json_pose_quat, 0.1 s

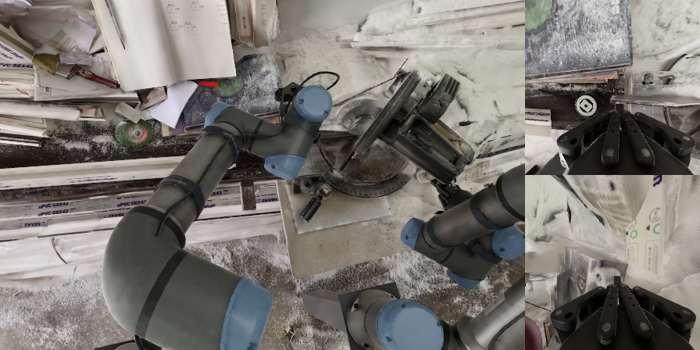R 328 -619 -31, 67 -3 -74, -74 -13 -66, 0. L 519 -177 49, 14 8 -99, -7 -99 -9, 1. Camera 168 5 1023, 26 -10 -96, -20 -98 5
{"right": {"position": [0.328, -0.619, -0.031], "rotation": [0.226, -0.699, 0.618, -0.281], "gripper": 0.000}, "left": {"position": [0.519, -0.177, 0.049], "rotation": [0.041, -0.996, 0.040, -0.071], "gripper": 0.001}}

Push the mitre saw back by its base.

{"right": {"position": [0.327, -0.619, -0.031], "rotation": [0.227, -0.699, 0.616, -0.283]}, "left": {"position": [0.518, -0.177, 0.048], "rotation": [0.042, -0.996, 0.037, -0.072], "gripper": 0.000}}
